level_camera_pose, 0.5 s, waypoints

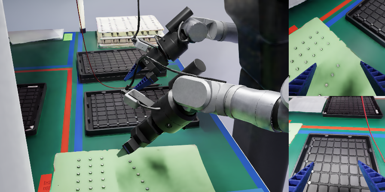R -51 517 1144, -78 58 -23, -27 2 96, 103. L -37 557 833, -59 71 38, 54 1 84, 103. Camera 616, 0 44 90, 100 0 0
R487629536422558477473502596103 L491639458441571538554501584103

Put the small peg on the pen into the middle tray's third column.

R487621546 L491643458440571538554501584029
